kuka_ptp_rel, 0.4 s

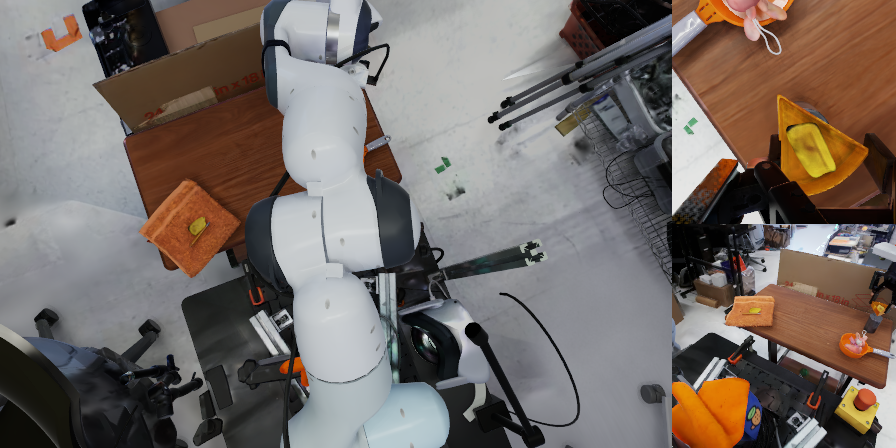R joints -4 46 -17 -80 15 114 6, 656 -179 102, -16 9 -98, 51 86 0, 58. Camera 186 -17 1154, 16 -6 -99, -33 -94 0

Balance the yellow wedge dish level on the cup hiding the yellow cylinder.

PTP_REL {A1 -0.06, A2 0.44, A3 0.32, A4 -0.66, A5 0.03, A6 1.16, A7 0.00}
GRIP(17.8)
